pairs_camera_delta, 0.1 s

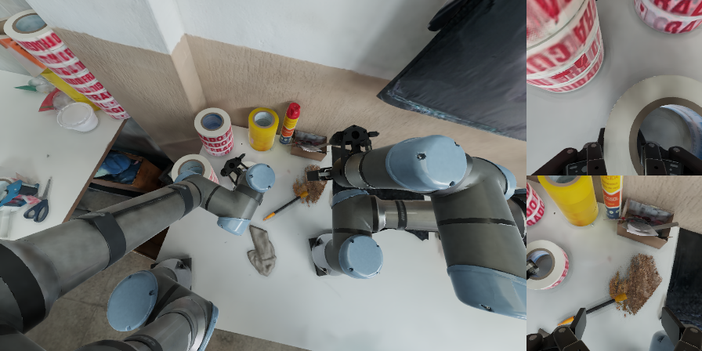R 191 -4 537, -12 5 99, 99 -11 12, 87. L -105 48 730, -32 14 94, 66 -68 33, 37. Camera 751, 7 -38 -92

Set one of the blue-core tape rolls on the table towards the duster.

R: position x=+0 y=+0 z=+0 grip=-1 | L: position x=+2 y=+7 z=+7 rotation rx=+0.0 ry=-0.1 rz=+0.0 grip=-37
